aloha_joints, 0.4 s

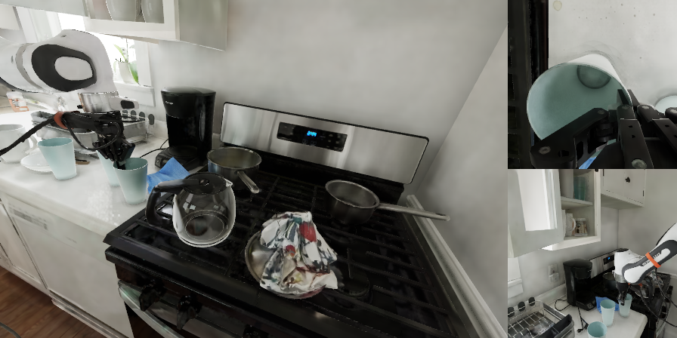R joints 0 -10 6 -143 -9 134 -2, 459 26 106, 3 -11 -99, -26 96 -11, 3. Camera 149 -575 423, 81 40 -44, 49 -87 11
[-0.006, -0.174, 0.109, -2.490, -0.151, 2.342, -0.040, 0.03]

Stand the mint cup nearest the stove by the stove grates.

[-0.004, -0.225, 0.106, -2.487, -0.136, 2.288, -0.067, 0.00]
